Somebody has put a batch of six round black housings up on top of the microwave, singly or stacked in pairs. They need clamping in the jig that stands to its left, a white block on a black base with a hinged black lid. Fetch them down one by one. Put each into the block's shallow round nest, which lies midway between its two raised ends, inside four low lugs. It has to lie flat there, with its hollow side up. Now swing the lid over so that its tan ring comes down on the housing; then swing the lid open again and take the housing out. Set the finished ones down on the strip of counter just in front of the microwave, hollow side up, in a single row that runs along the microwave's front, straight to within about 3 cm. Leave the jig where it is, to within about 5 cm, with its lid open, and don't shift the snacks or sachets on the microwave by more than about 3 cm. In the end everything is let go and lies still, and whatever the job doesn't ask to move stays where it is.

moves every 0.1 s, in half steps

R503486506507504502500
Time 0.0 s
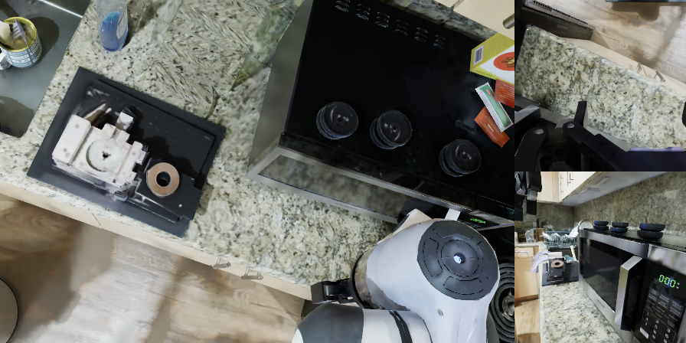C571 R581672245519598489402518492088e557604133

R505474511514508503500
R512446527528516506500
R516422537539522512500
R526410561548526515500
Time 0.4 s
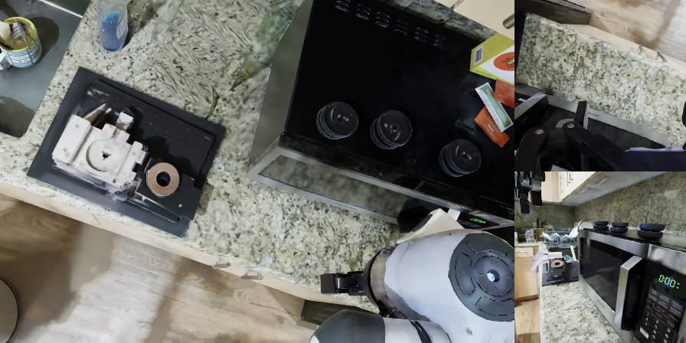C571 R582666250516599501401516500088e558604131

R531410581551528515500
R535438600542524512500
R534466611532520511500
R533494621522516509500
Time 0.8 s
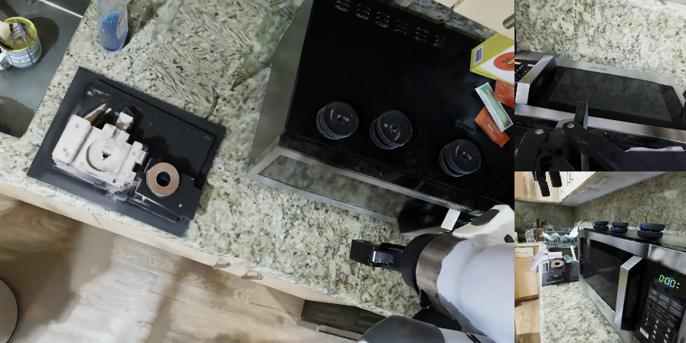C571 R588656263512597521401509513088e558604132

R534510628515514507500
R535516632513512505500
R537516634511510506500
R537512634511510506500
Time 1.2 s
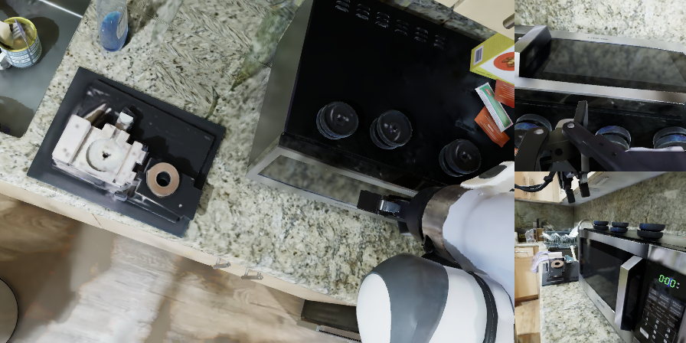C571 R592659280511596527402506518088e560604145

R538508632513510505500
R538506630513510505500
R537508628513508505500
R536506615513508505500
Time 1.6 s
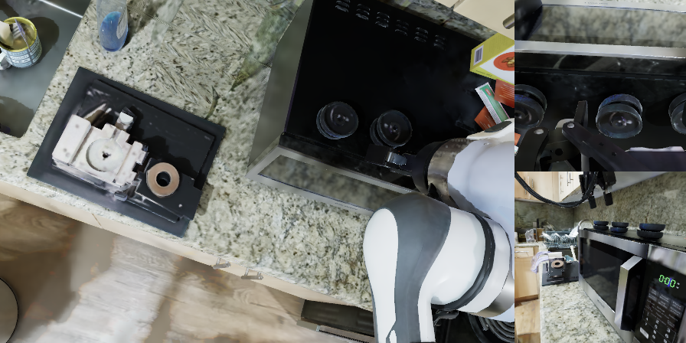C571 R597661297510594532403503522088e561606159

R533504604510508504500
R525500581508506503500
R518496563506504503500
R512494541506502503500
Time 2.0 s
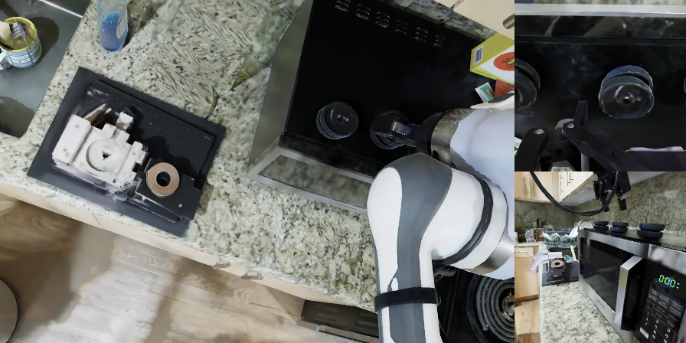C571 R600663308510593535403501524088e562608169

R508492526
R505492514
R504492510
R504494507
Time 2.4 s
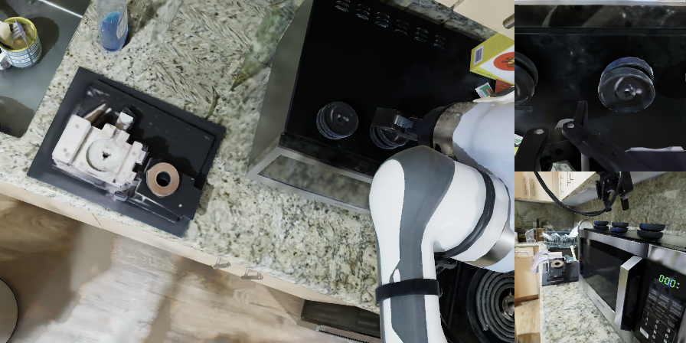C571 R601662310510593536403501525088e563609171

R504496507
R503500506
R501500504
hold
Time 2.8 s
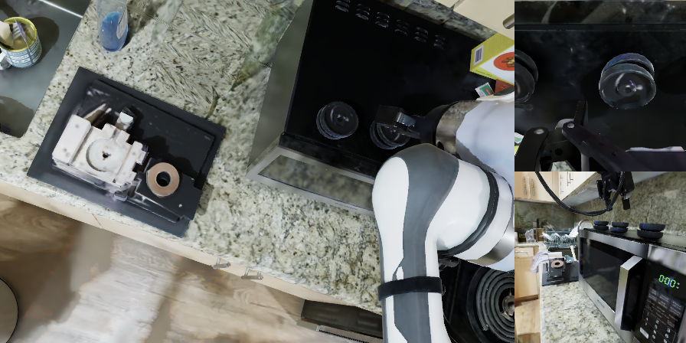C571 R601661311509593536403500526088e563609171

hold
hold
hold
hold
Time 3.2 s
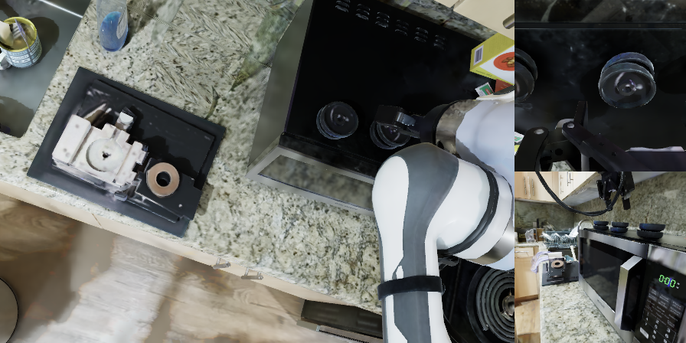C571 R601661311509593536403500525088e563610172

R503512506500500500494
R505522514500500500494
R507534521
R507540524
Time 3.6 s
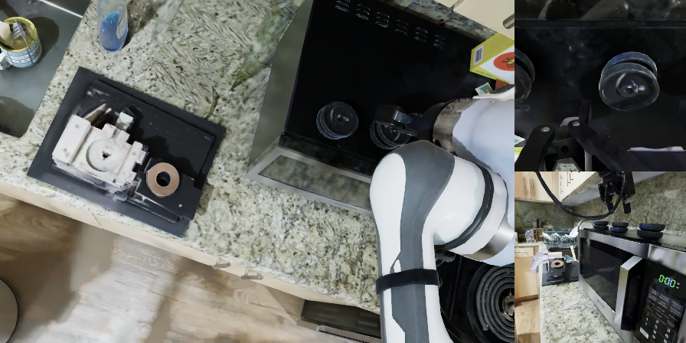C571 R602664313509593537403500525082e563610173

R505536520
R503530514
R503522509
R501518504
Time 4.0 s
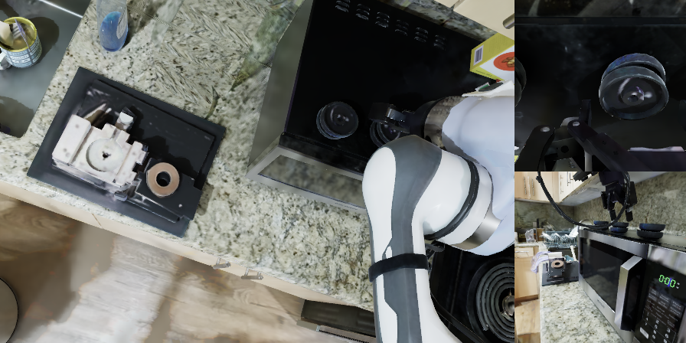C571 R602669315509593536403500525082e563611176

R500514500
R499514499
R497512497
R497510494
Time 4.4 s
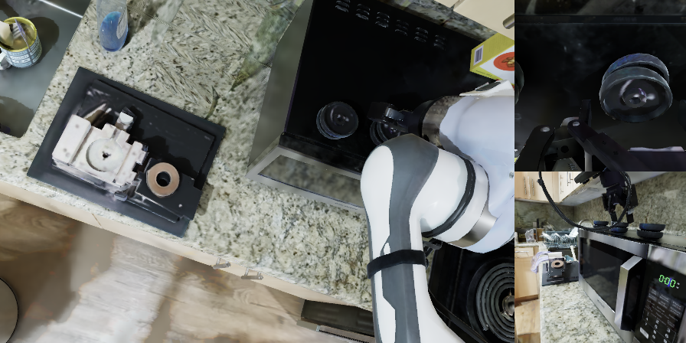C571 R603670316509593536403500525082e564612176

R497508494
R497506494
R496504493
R496504493
R496504493
R496502493
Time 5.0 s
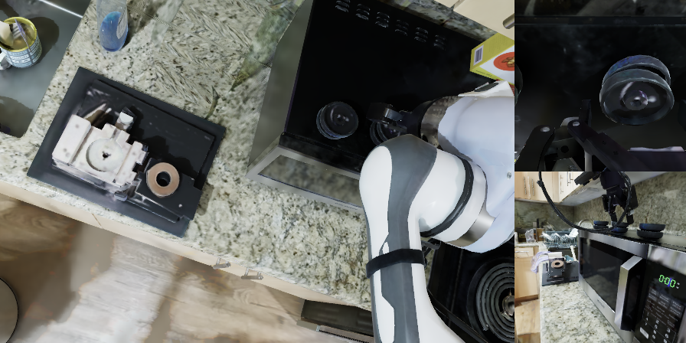C571 R603671316509593536403500525082e564612177

R496500493
R497498494
R497496494
R497496494
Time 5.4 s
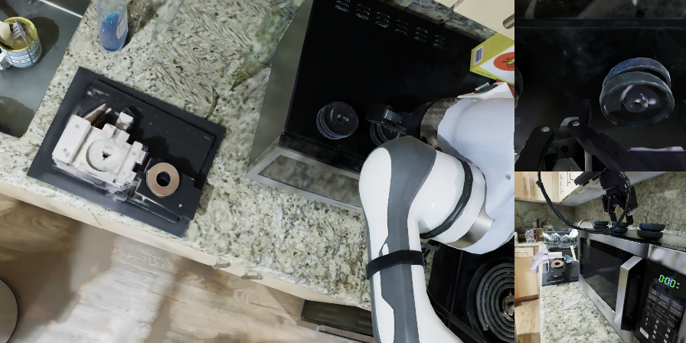C571 R603671315509593536403500525082e564612176

R497498497
hold
hold
hold
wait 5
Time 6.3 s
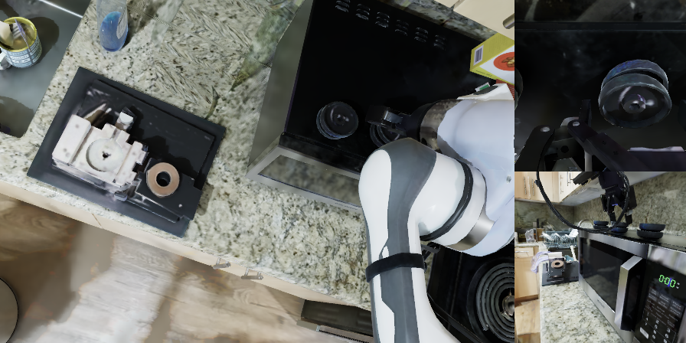C571 R602671315509593536403500525082e563611176

R501500501500500500460
R501500501500500500460
R501500501500500500460
R501500501500500500460
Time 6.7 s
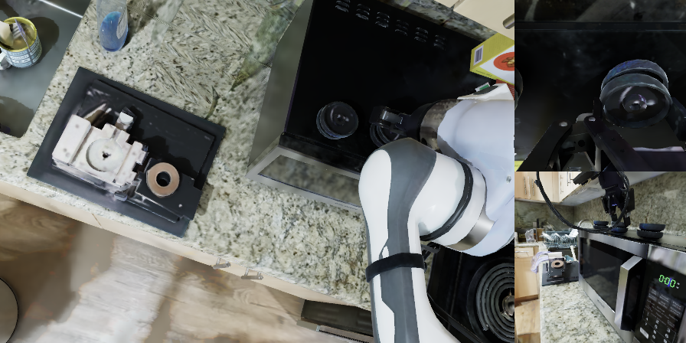C571 R602671315509593536403500525062e563611176

R501500501500500500460
R501500501500500500460
R501500501500500500460
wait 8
R500484497
R499468493
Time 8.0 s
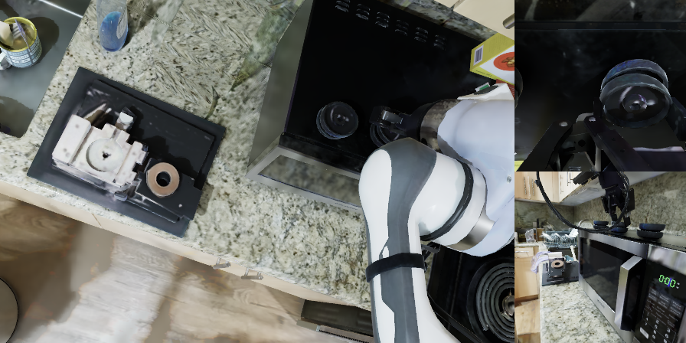C571 R602671315509593537403500525062e563611175

R496442484
R493422476
R457424467497496500490
R422432461496492498490
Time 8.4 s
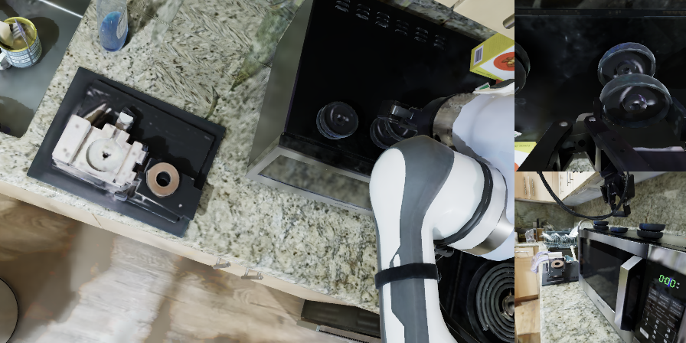C571 R600661314508592538403499523062e563610173

R374458460496484498490
R342480460494482497490
R330496455493480496490
R330506452493482496490
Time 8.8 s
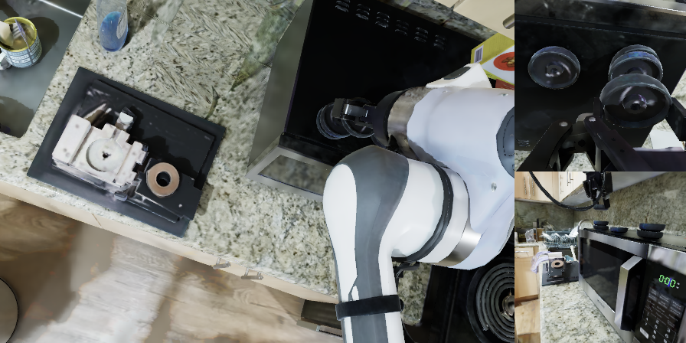C571 R576657312502592539401498511062e559608168

R336506450494484494490
R340504448494484494490
R344506453497484494490
R347510456497484494490
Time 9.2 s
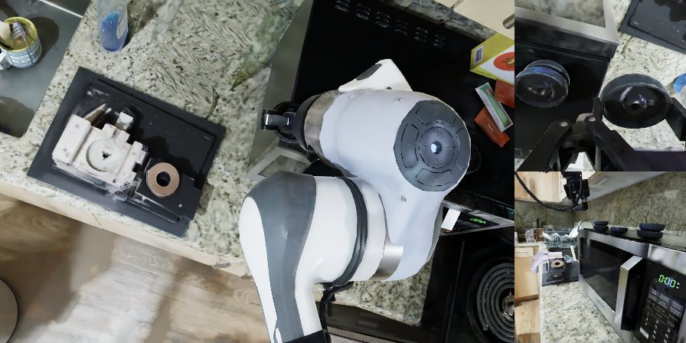C571 R548658308497593538400497498062e555607164

R354526463499482493490
R359540471500482492490
R370562483502480493490
R379580492503480494490
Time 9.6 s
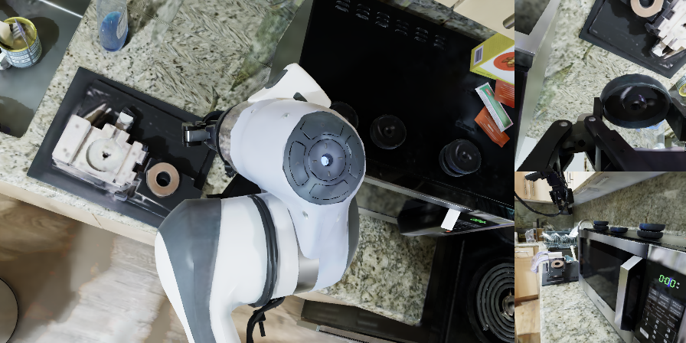C571 R523663305492593537401497485062e552607163

R392598503503478494490
R402610513503478494490
R408618519503476494490
R409620521503474494490
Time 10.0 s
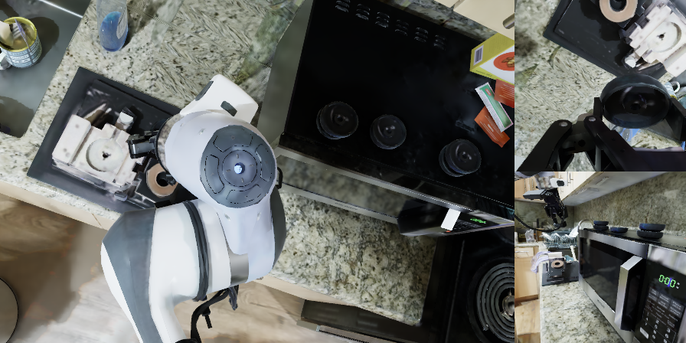C571 R507680306488592536404498473062e549609169

R408620522503474494490
R406618521504472496490
R406616521504472496490
R406614521504472496490
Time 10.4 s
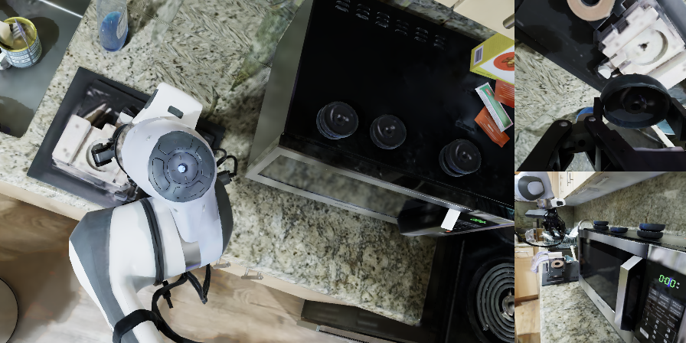C571 R492698309483592535408498460062e545613178

R422606519502478496490
R433598520502482496490
R456580520502488496490
R468568519502492493490
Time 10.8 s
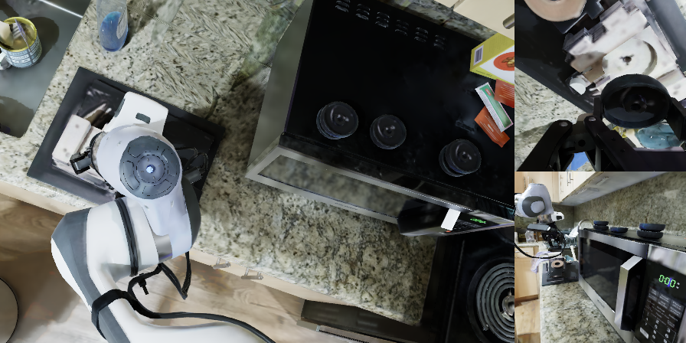C571 R482714310480592533412498452062e542619186

R483554517502494493490
R488544514502496493490
R491536511500498494490
R493530510500498494490
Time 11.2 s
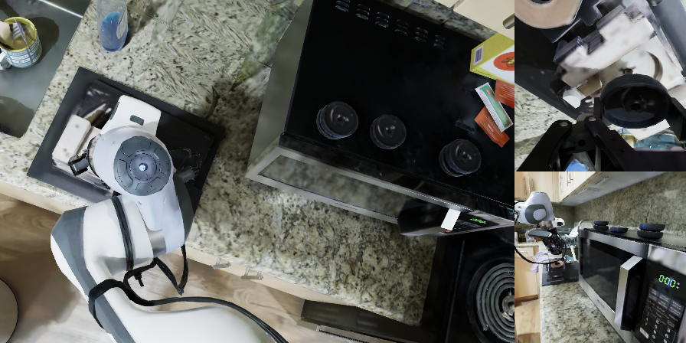C571 R481721311480593531413498451062e540622190

R494518508502498493490
R496508510503498494490
R497502508503498494490
R498498507503498494490
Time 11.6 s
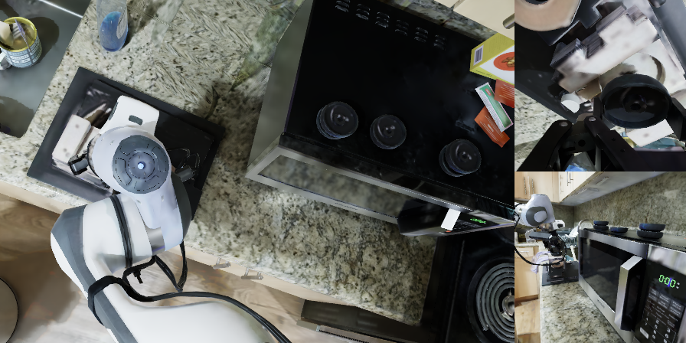C571 R481723311480593531413498451062e540623191

R497498506503498494490
R498500504503498494490
R498500504
hold
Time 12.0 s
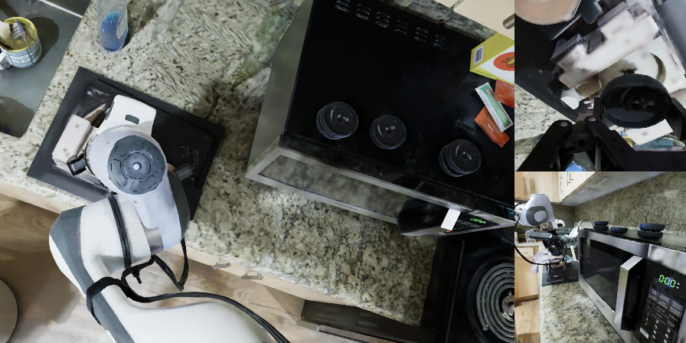C571 R480723312481593532414500449062e540623191

hold
hold
hold
hold
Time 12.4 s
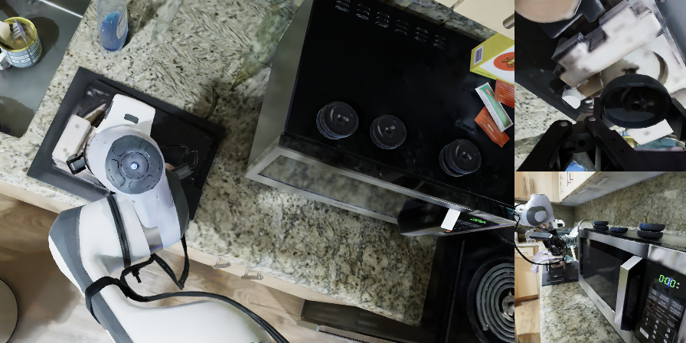C571 R480723312482593532413501450062e539623191

hold
hold
R500508497496494498490
R499516496494488497490
R499522496493482496490
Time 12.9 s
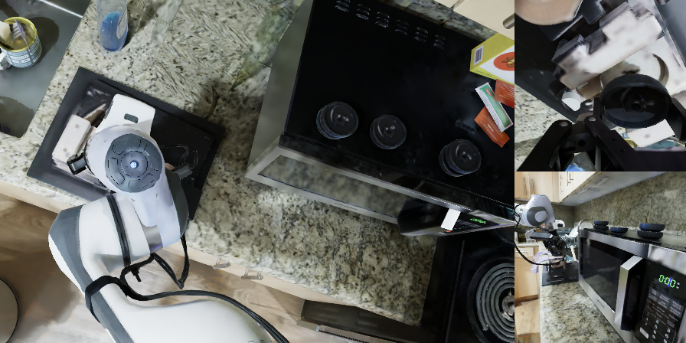C571 R480724312482593531414501449061e539624192

R496526496493478496490
R494524497493480498490
R496522498493484498490
R497518497494490500490
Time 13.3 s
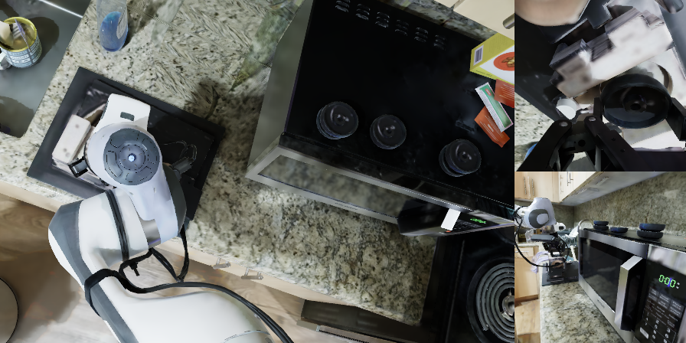C571 R480728312483595528417502444061e539626194

R497514497494492500490
R497512497496492501490
R499510496496492501490
R499506496496494501490
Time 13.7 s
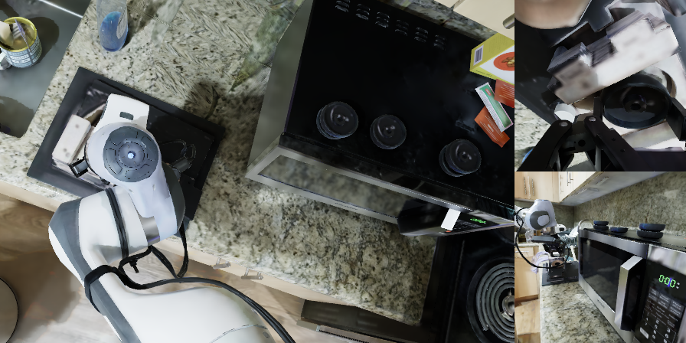C571 R480730312483595527418502443061e539627195

R499502496496494501490
R499500496496494501490
R499498496496494501490
R499498496497494503490
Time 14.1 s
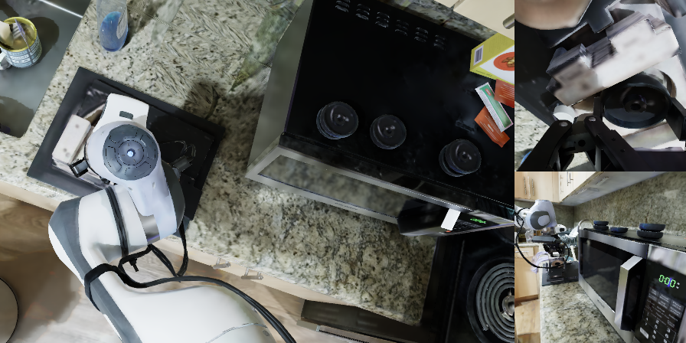C571 R480730312483595526418501442061e539627195

R499498496
hold
hold
R497502497
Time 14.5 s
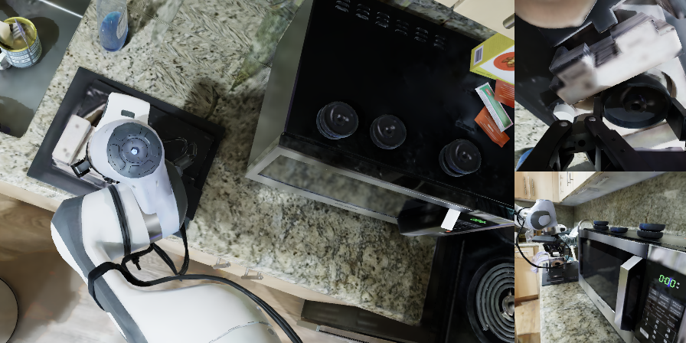C571 R480730312482595525419501441061e540627196

R494500497
R496500498
hold
hold
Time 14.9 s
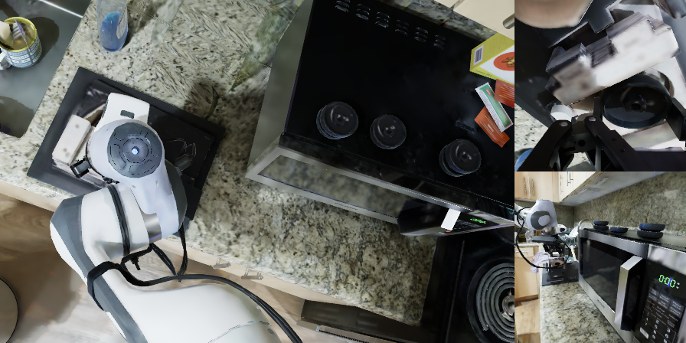C571 R480730311482595525419500441061e540627196

hold
hold
R500500500501500499514
R500500500501500499514
